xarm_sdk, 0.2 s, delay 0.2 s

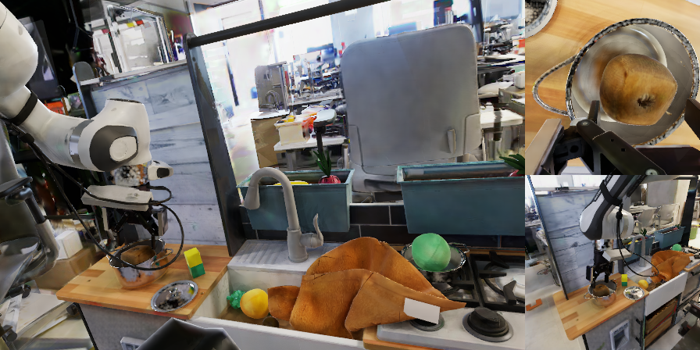R 694 242 75, -5 23 -97, -27 93 24, 80. Camera 171 -366 420, 86 41 -30, 37 -91 -18
arm.set_servo_cartesian([693.6, 241.6, 74.6, 166.4, 0.7, -164.0])
arm.set_gripper_position(770)

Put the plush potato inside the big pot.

arm.set_servo_cartesian([634.7, 227.9, 166.5, 166.2, -0.4, -164.0])
arm.set_gripper_position(764)
